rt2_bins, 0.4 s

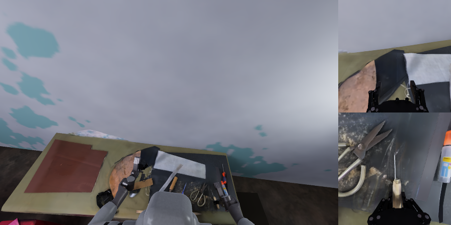R 292 -409 34, 25 6 -97, 22 -98 0, 18. L 532 240 205, 84 -19 -50, -23 -97 0, 68. Camera -61 2 1454, 70 1 -71, 3 -100 1

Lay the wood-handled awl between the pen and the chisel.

0 130 142 150 128 128 128 232 128 128 128 128 128 128 6
